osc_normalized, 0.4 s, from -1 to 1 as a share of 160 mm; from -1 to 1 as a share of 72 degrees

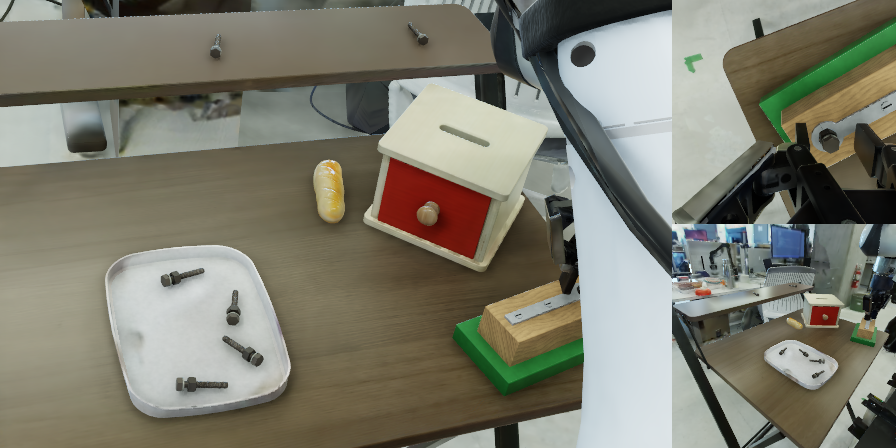R 545 -243 72, 0 2 -100, 17 99 2, 40. Camera -97 213 690, 74 -22 -63, -17 -98 15

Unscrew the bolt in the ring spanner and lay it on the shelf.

[-0.002, -0.002, 0.000, 0.000, -0.003, -0.532, 0.09]
